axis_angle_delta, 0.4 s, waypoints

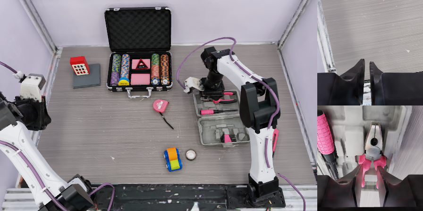R 413 -202 46, -3 8 -100, 99 11 -2, 22. L 201 391 274, 65 -11 -75, -15 -99 0, 10. Camera -156 19 971, 49 2 -87, 0 -100 -2

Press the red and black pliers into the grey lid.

right position: -0.1 -1.0 -0.6; rotation: -0.82 -0.08 -0.57 2.8
left position: 0.0 -0.1 0.0; rotation: -0.80 -0.34 -0.49 0.1; gripper: 1.0
